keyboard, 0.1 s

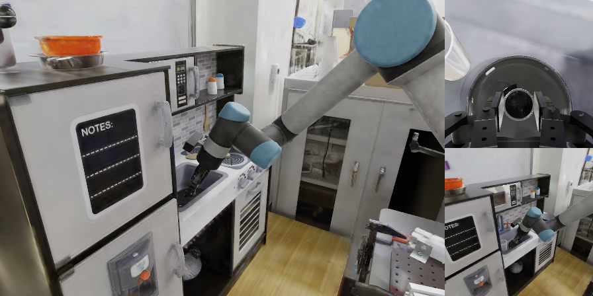R -92 466 789, -45 88 11, 24 0 97, 29. Camera 440, 0 39 92, 100 0 0

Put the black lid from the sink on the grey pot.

> r20 w3 x29
